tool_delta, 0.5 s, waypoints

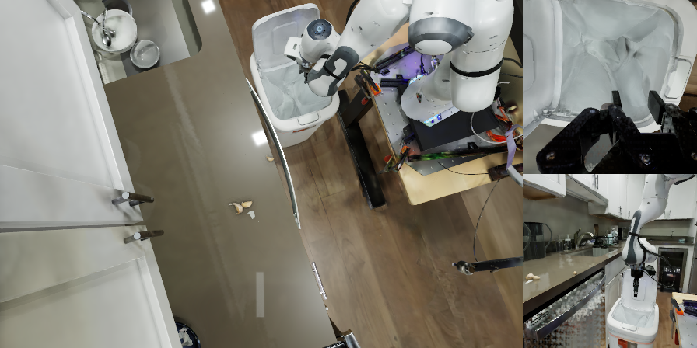R 166 1338 533, 0 100 0, 44 0 -90, 38. Camera 1149, 0 99 12, 100 0 0

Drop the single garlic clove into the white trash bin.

R433562325500499540500
